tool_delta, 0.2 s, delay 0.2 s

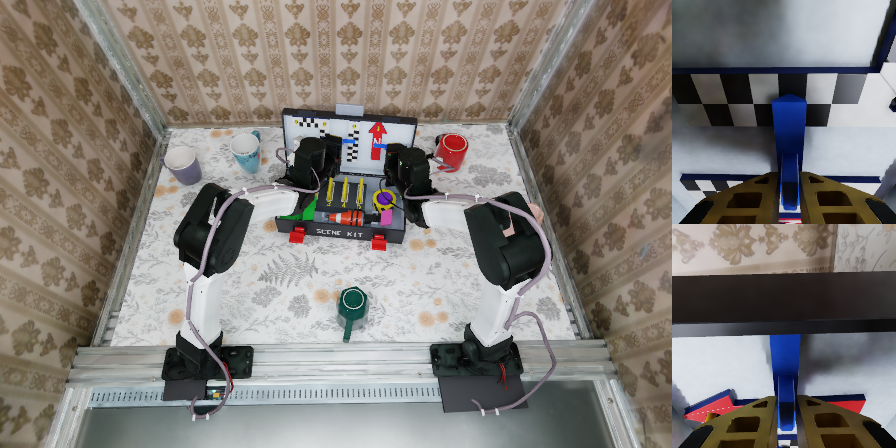R 137 744 659, -17 27 95, -3 96 -27, 7. L 0 739 679, 40 25 88, 2 -96 27, 7. Camera 901, -1 86 51, 100 1 0

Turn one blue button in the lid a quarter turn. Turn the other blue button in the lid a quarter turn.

R501500499500501500513 L503498498502501500513
